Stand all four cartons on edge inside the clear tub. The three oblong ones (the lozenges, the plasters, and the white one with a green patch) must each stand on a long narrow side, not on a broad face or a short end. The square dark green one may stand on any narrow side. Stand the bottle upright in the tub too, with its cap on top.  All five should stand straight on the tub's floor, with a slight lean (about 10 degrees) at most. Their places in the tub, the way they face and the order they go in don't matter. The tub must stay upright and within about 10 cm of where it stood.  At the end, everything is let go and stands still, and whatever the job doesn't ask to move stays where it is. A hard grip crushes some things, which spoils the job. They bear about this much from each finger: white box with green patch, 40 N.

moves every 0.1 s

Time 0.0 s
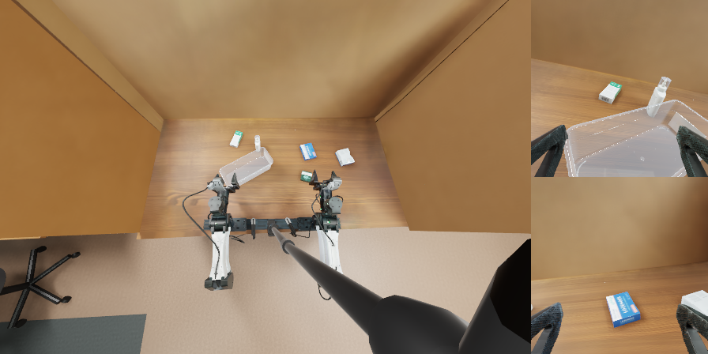C571 R573681316498500600599511502093 L444686317499510599597476503093

R487500503498496494491 L500500509498501501500
R474501506496493489491 L499501518495503502500
R465499509496491483482 L499505526491504503493
R467493509498492480485 L500500528491506505493
R469488509500493478486 L501491530494507506492
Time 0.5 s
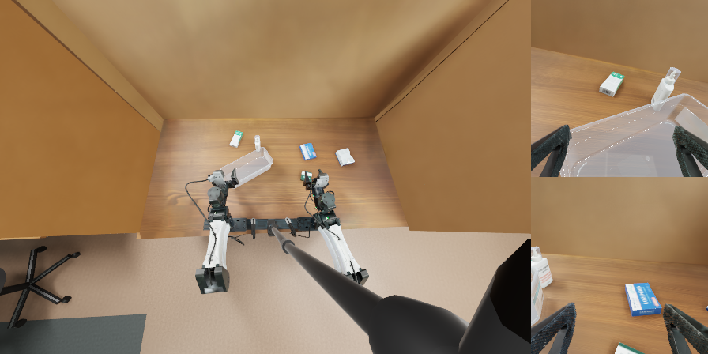C571 R560686318482511598598497519070 L443690325501522598597478504086

R469482510502493478492 L501489532495507507500
R468480511503492478500 L501490532496507507500
R467481511503491479500 L500490533496507507500
R465481512504490479500 L499491533496507507500
R463480512506488480500 L499490534497508507500
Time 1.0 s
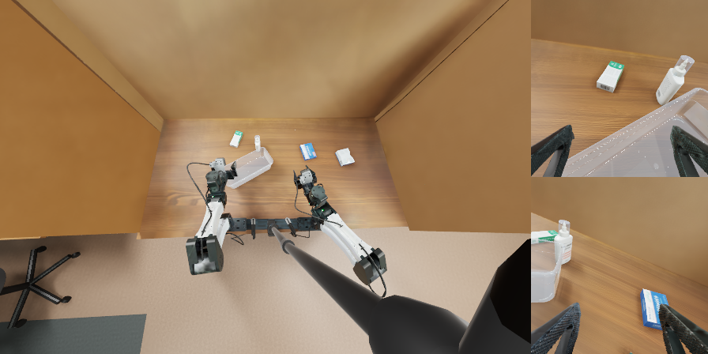C571 R545686322469522592589472536064 L443693338507537593599483500082

R462480513507487480500 L499492534497508507500
R460481512507487480500 L499495534496508507500
R457480512507485481500 L499497533495507507500
R457480512507484481500 L498498533495507507500
R456478513509483482500 L498499533496507507500
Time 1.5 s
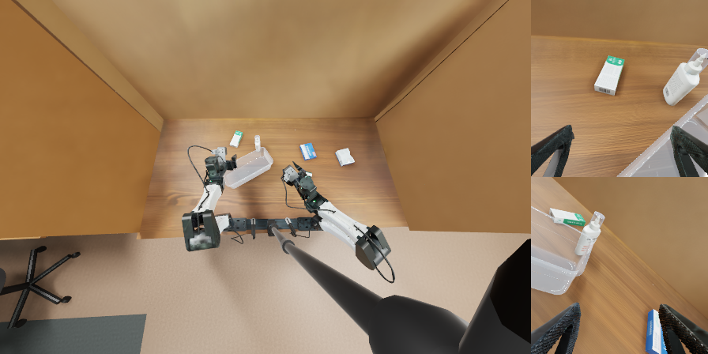C571 R531686328460533586569449552064 L443695350511548587599488494082

R453479512509481483500 L499501533496508507500
R452481511509480483500 L499504532495508507500
R451481510509479484500 L500506532495508506500
R450482510510479484500 L500507532496508506500
R450484509510478484500 L500508531496508506500
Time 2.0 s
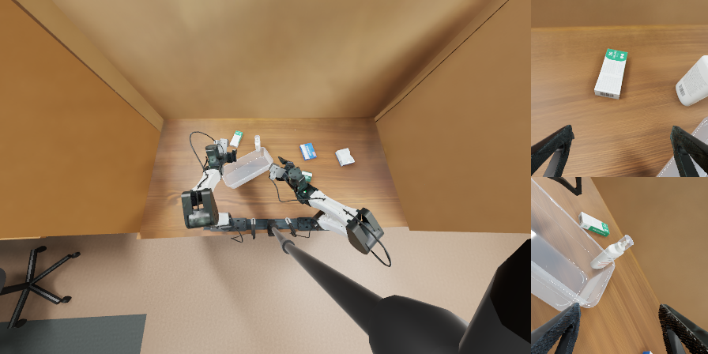C571 R514684334449540577541433562064 L442701362513559579599493488082

R451486509510478484500 L501510530495508506500
R451486508510477484500 L501511530495508506500
R450485508511477485500 L501512530496508506500
R450485508511476485500 L501513529496508506500
R450486508512476486500 L502514529495508505500
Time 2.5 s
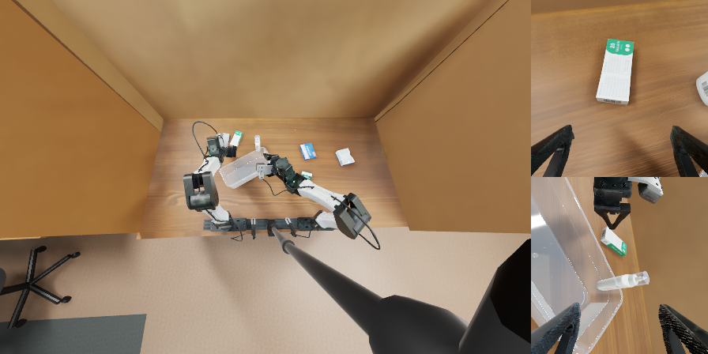C571 R497683339441548565508423564064 L440709372515569571598497483082

R450486508512476487500 L503514529495508505500
R463486504510482492500 L505507522498507504500
R466487504509483493500 L505507520499507504500
R468488504509484494500 L505507519499506504500
R466488506509484494500 L504508520498506504500
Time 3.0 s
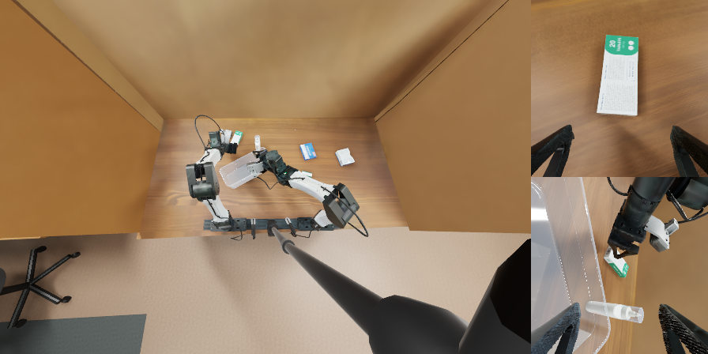C571 R485683343435552556484419557064 L440715379516575565597498478082

R474489502507487496500 L504507514499505503500
R477489502506489498500 L504505513500504503500
R478490503505490499500 L504504512500504503500
R479491503505491499500 L504504512500503503500
R481492502504492499500 L504505511500503503500
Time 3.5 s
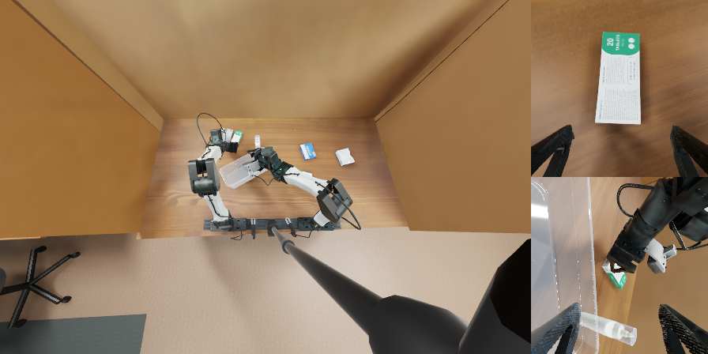C571 R479683345433554551474418551064 L440718382517577562597499475082

R482491502504493499500 L503505510500503502500
R481490503504493500500 L503504510500503502500
R482490503504493500500 L503504510500503502500
R484491502504493500500 L504503509500503502500
R486491501503495501500 L504502508501503502500
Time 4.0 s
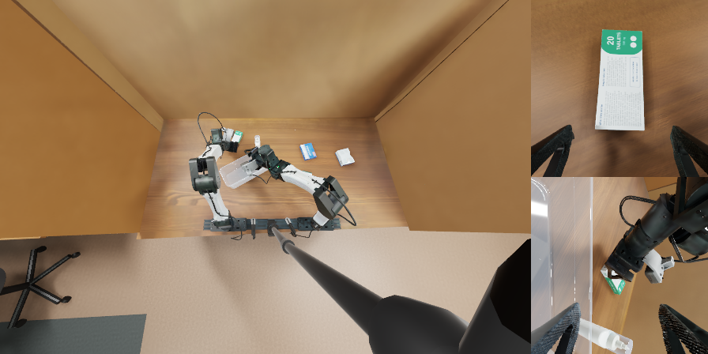C571 R476684346432555549469418548064 L440720384517578560597499474082

R488490500503496502500 L504500507501502502500
R490490500502496502500 L503500506501502502500
R490489500502497502500 L503499506501502502500
R490489500502497502500 L503499506502502502500
R491489500502497502500 L503500505
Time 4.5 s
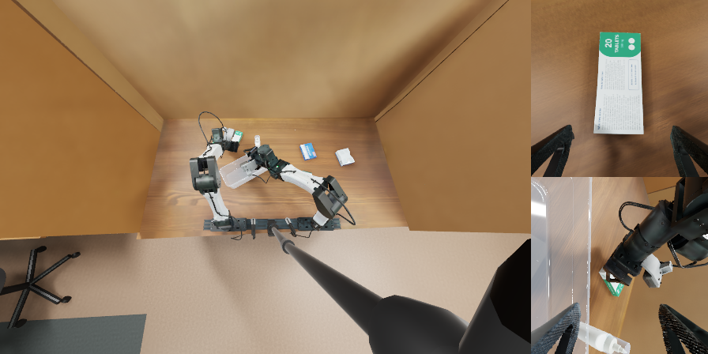C571 R474683346431554549468418547064 L441720385517578561596500473082

R493492500502497502500 L501500503
R495496499 L500500503
R497498500 L499498502
R498498500 L500498502
R499497501
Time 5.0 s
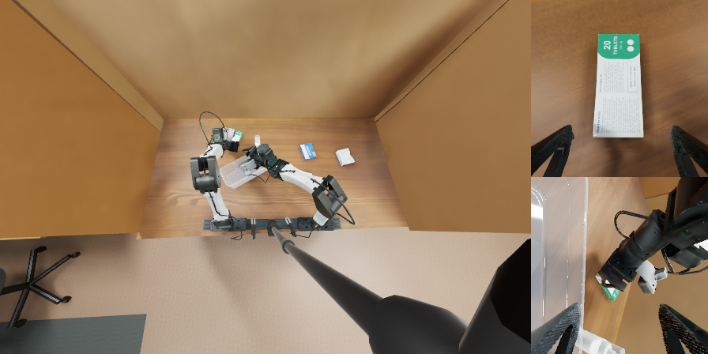C571 R473682346430553547468417545064 L441720385516577561596502472082

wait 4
L500502505500499499495
L501504511500497499495
L501510513500497499490
L503517512500497499491
L502520509499498498495
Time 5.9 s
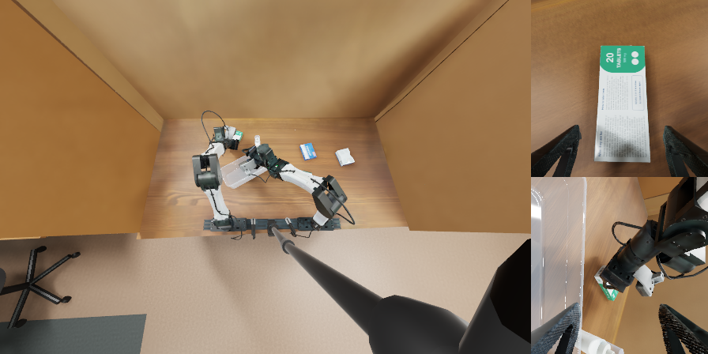C571 R473682346429553547468417545064 L442723390516576563596503473070

L502519506
L501513504
L501508504
L501504503
L501504501
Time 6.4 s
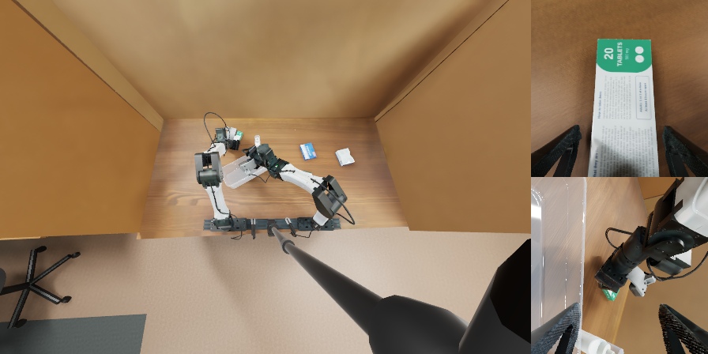C571 R473682346429553547468417545064 L442727392516576563596502473070

L501505498499499500495
L500505495498500500495
L500506494497500500490
L499506494497500500490
L500505495498500500490
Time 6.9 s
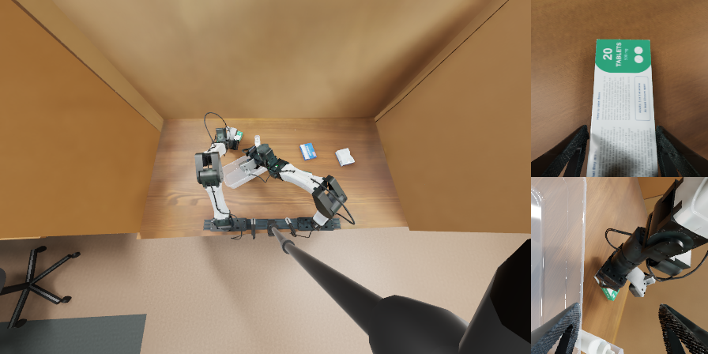C571 R473682346429553547468417545064 L443727392516576563596502473055

L499505495498500500490
L499505495498500500490
L499505495498500500490
L500505495498500500490
L499505496498500500490
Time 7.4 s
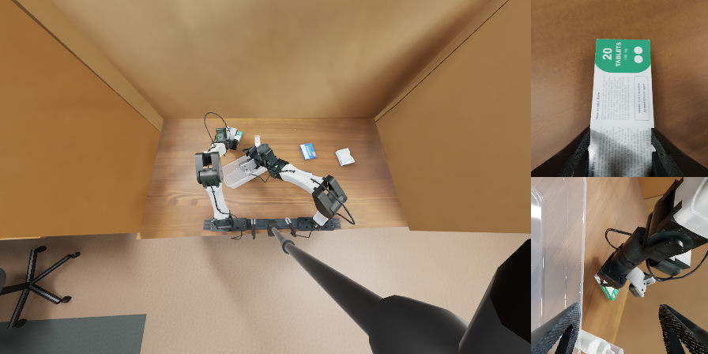C571 R473682346429553547468417545064 L443727392516576563596502473044

L499505496498500500495
L500504496498500500495
L500483497500501499495
L500462497502501497505
L498458485499503495500
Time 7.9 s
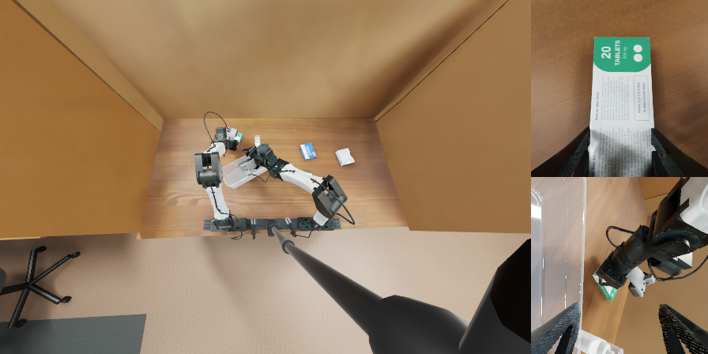C571 R473682346429553547468417545064 L443727389517580557596500472044

L497457477499505493500
L495459486503504494500
L498458484504506492500
L504459477501509491500
L508457473500511490500
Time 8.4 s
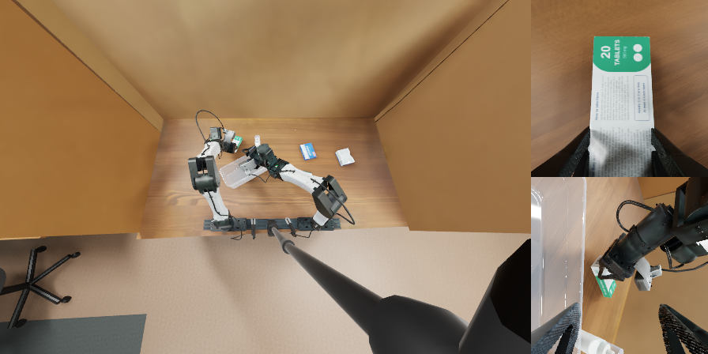C571 R473682346429553547468417545064 L443720377527584546594489467044

L509452478503512490500
L510450479504513489500
L510450479504513489500
L508448482505513489500
L507444485507512489500
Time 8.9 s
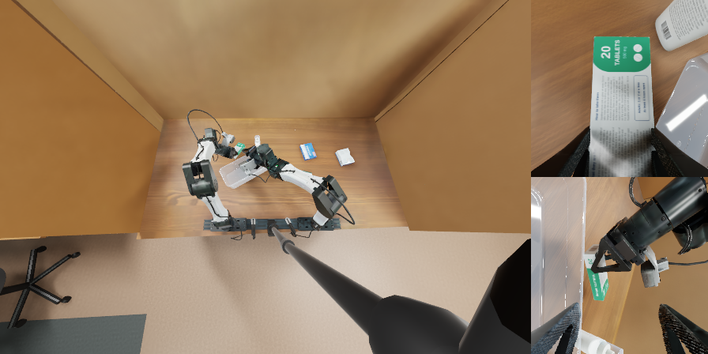C571 R473682346429553547468417545064 L446713362543585529586471457044

L506442486508512489500
L506443485509512489500
L506445484509512489500
L506447483508512489500
L506448483508512490500
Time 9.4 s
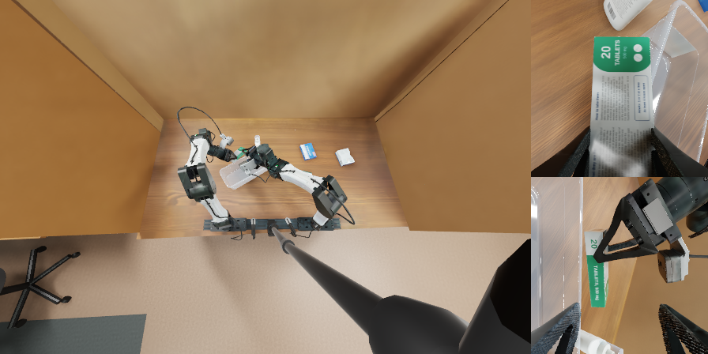C571 R473682346429553547468417545064 L449701350558580514574455450044

L505449484509511490500
L502459494512508493500
L500467505514504495500
L499474509513501497500
L500476508511500497500
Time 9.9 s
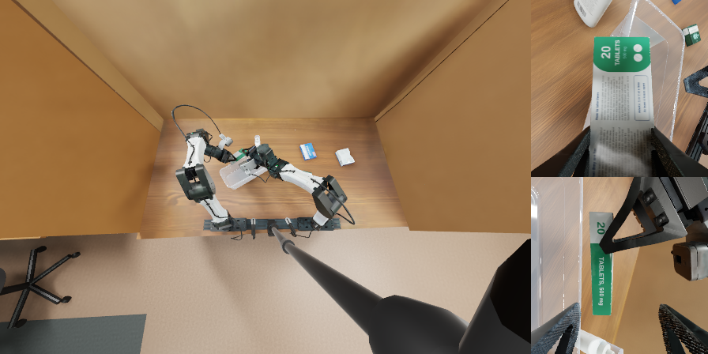C571 R473682346429553547468417545064 L450696345564576509566451443044

L499476507510499498500
L499476507509499498500
L499479507508499498500
L500487504505499498500
L501496501
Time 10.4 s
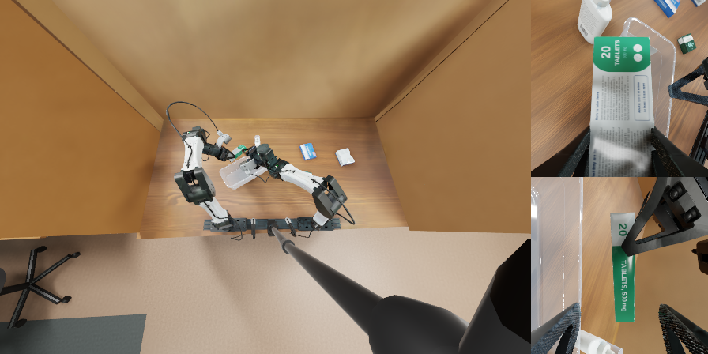C571 R473682346429553547468417545064 L450690347565574516566455440044

hold
hold
L500502499
L500502499
L500502499
L500502499
L500502499
L500502499
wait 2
R497501502501501498500 L500502499
R493501505502502497500
R490502505503502496500
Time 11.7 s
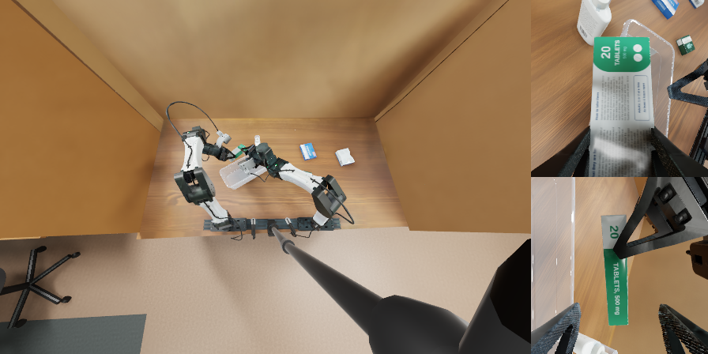C571 R471680347429551549469415544064 L450689347566574516566455440044

R489506503503501495500
R485511507502501497500
R480513513
R481516514500501499495
R483515511500501499495
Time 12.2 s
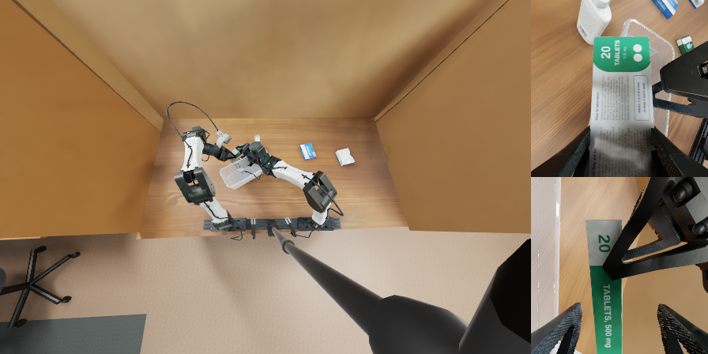C571 R464683351430551550468415542061 L450690347566574516566454440044

R488511507500501499490
R491507504500501500490
R495506500499500499490
R498507497498498498490
R499508496498498498490
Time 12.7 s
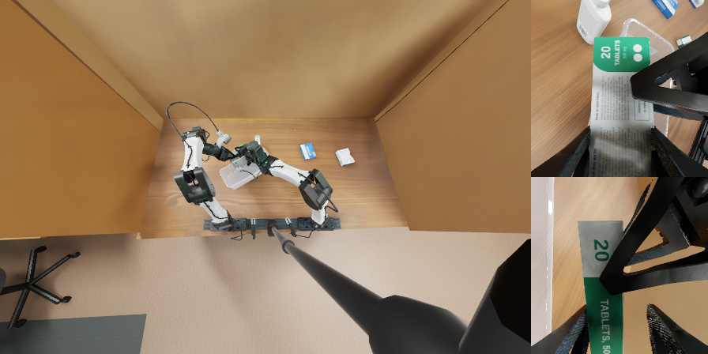C571 R461685353430552550467415542043 L450690347566574516566454440044

R499507497499499498490
R499506497499499498490
R499504498500499499490
R499502498500499499490
R499501498500499500490
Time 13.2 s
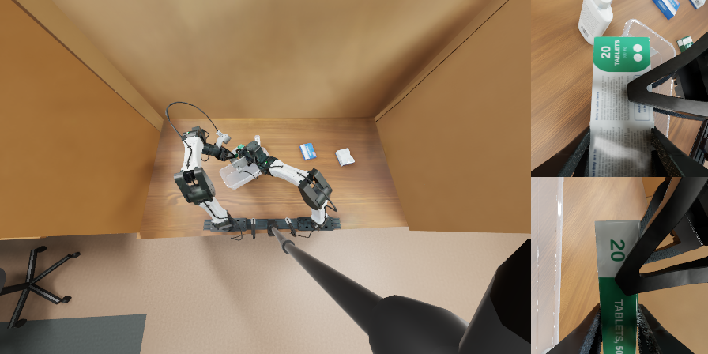C571 R462687352431554549466417543025 L449690347566574516566454440044

R499500498500499500490
R499498499501499500490
R499497499500499501490
R499497499500500501490
R499498499500500501495
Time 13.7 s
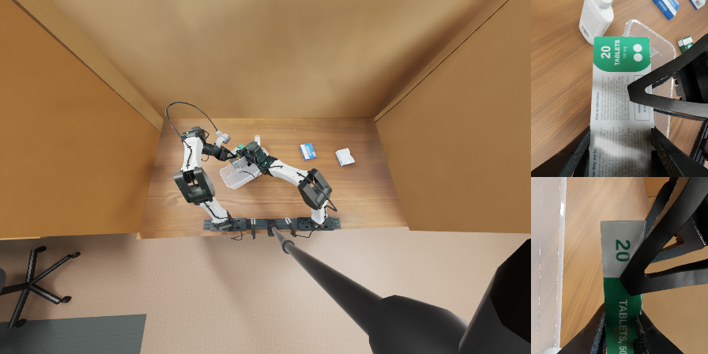C571 R461687352431554549465417543019 L449690347566574516566454440044

R499498499500500501491
R499498499500500501495
R499498499500500501495
R499498499500500500495 L500500500500500501525
R500499499500500500505 L500500500500500501525
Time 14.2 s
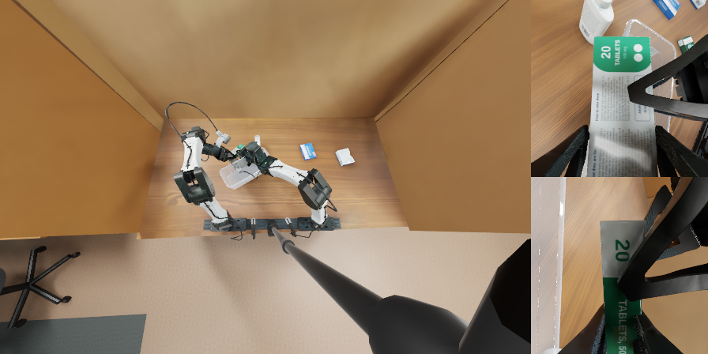C571 R461687352431553549465416542019 L449690347565574516566455440062

L501500500500500501514
hold
hold
hold
L497497498
L493496495
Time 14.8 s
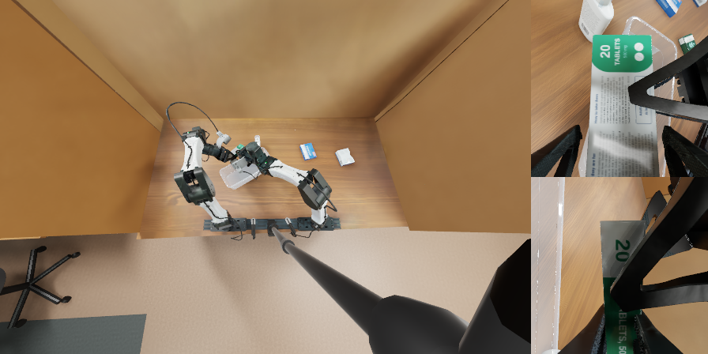C571 R461687352431553549465416542019 L449690347565574515566454441068

L488495493
L485494492502500501500
R513492505495503498500 L479493491503500502500
R525484510491506496500 L477492489503501503500
R519476511494506499500 L482492493504501503500
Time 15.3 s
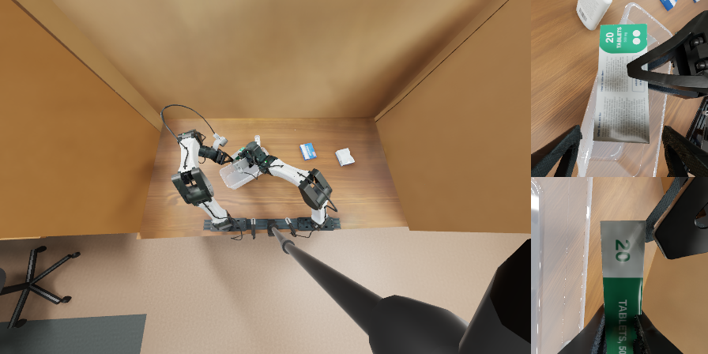C571 R464690351436563544460424550019 L445690342565575512566452443068

R517474512494506499500 L483491495506501503495
R517486506490504495500 L483489494506501501495
R520498503486504491500 L486489496505500500495
R521500505486504490500 L491491501506500500500
R521503507486504490500 L495491503506501500500
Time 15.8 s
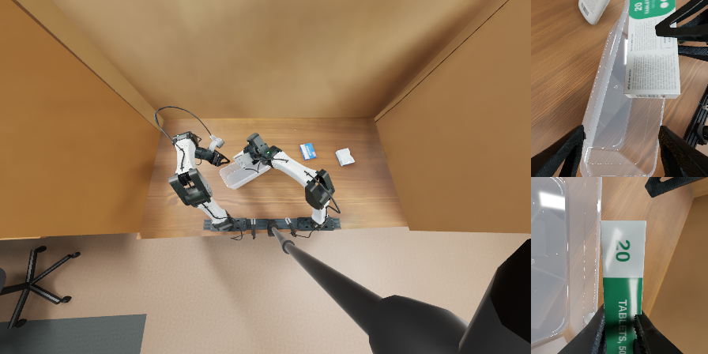C571 R472685351448578535454439565019 L442689340565575513566452442062

R520511508484504489500 L496491503505500500500
R521521508482505487500 L496491503505500500500
R521524508482505487500 L496492504504500500500
R513518508488504492500 L496492504504499500500
R511515508490503493500 L496492504505499500500
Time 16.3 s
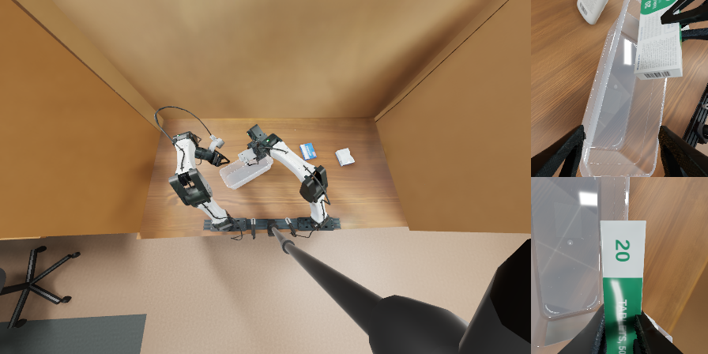C571 R480687352464591520449463577019 L442689340565575512566452442062

R513515506489503492500 L496492504505499500500
R514517507489503492500 L497492504504500500500
R510517508492503495500 L498495504
R509516507492503496500 L499497503
R509515505492502495500
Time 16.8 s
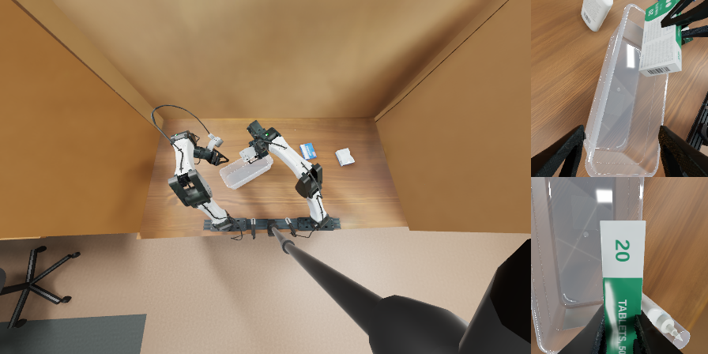C571 R484688352472595511448475582019 L441687341565574516566455439062

R510516505491503495500
R511517506491503494500
R511518506491503494500
R508517506493502496500
R505516506495502498500
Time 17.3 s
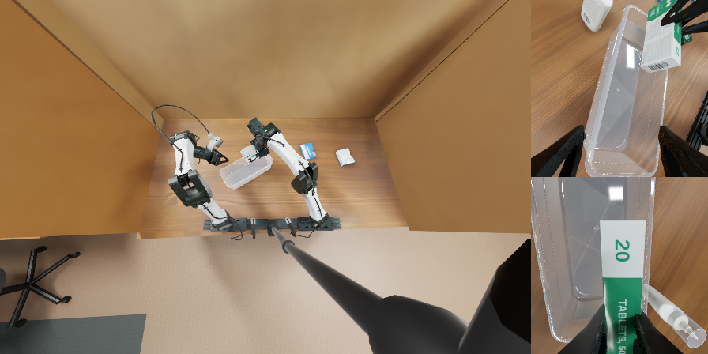C571 R486689352478597504449485584019 L441686341565574516566455439062

R504514504496501499500
R503514503496501499500
R504514503496501498500 L500502500
R504514503497501498500
R503513503497501499500
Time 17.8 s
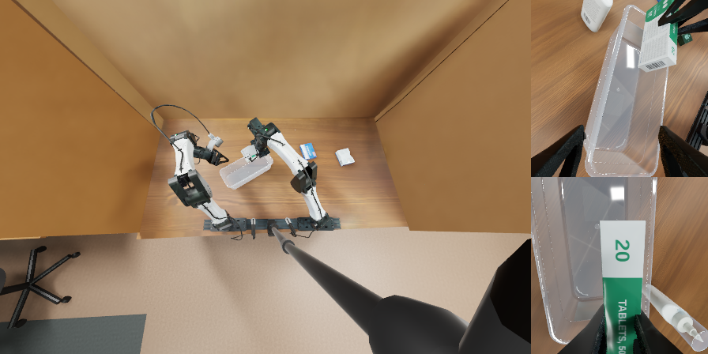C571 R487690353479598503449486585019 L441686341565574516566455439062

R502509502
R501506500
R500504500
R500502499
hold
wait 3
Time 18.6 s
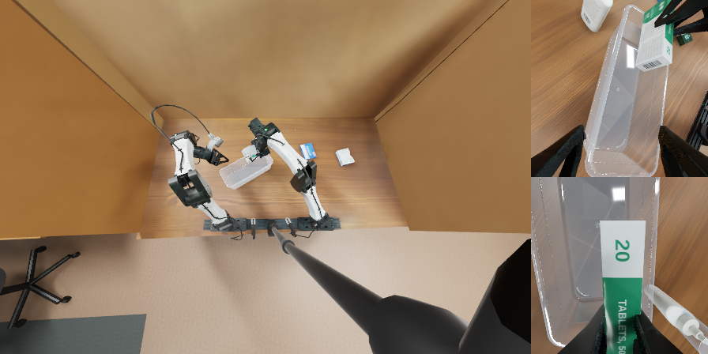C571 R487692354479598501450488586019 L441686341565574516566455439062

R500509501499498497500
R499516502497496496500
R497526505497496495500
R495531508498496496500
R496531507499497497500
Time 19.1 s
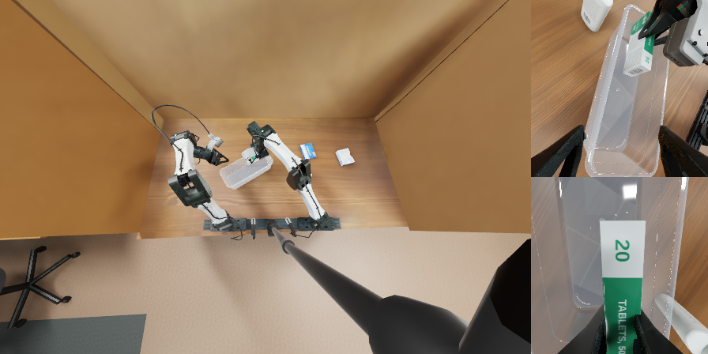C571 R486703355484599494448497585019 L441686341565574516566455440062

R497530505498497497500
R498529504499498497500
R499531503498498497500
R499526502498498497500
R501524501498498497500
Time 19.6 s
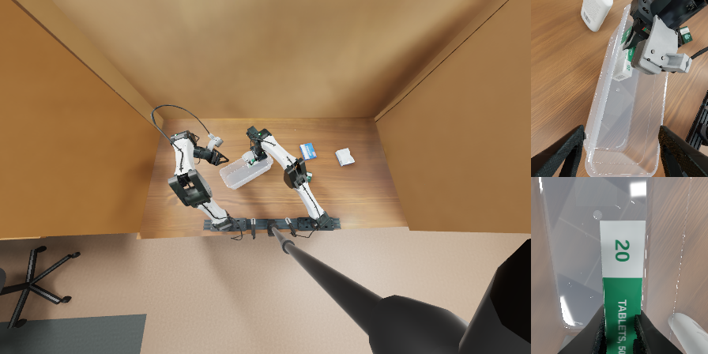C571 R486716355488599490448502585019 L441686341565574516566455440062

R500518502499498498500
R499510503
R501504500500499499500
R502501498499500498500
R502501498499500498514
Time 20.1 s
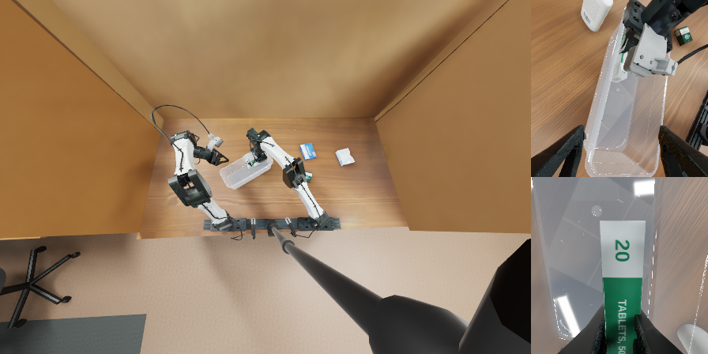C571 R486719355489599489448504585021 L441686341565574516566455440062

R501501499500500499513
R501500500500500499508
hold
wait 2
R500486501502500501500 L512503495504503500500
R499473502504500502500 L524506490507507500500
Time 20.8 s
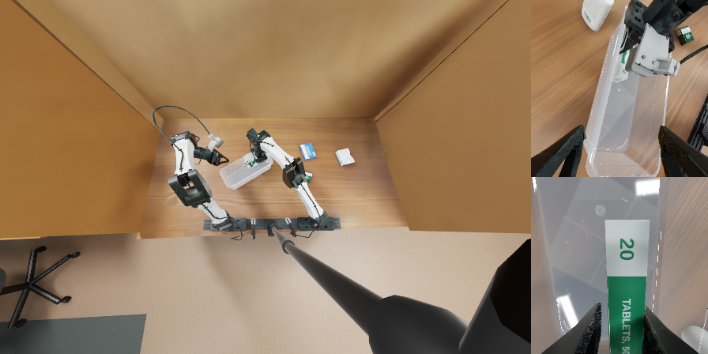C571 R486720355490599487448506585031 L441689340565574515565455439062

R498463503506500504508 L531501485511509501500
R496453505508500506508 L535489485517511502500
R496440505510500507500 L532483485520511503500
R497428505512500509500 L530485484519511503500
R506431503509502508513 L528488485518510504500
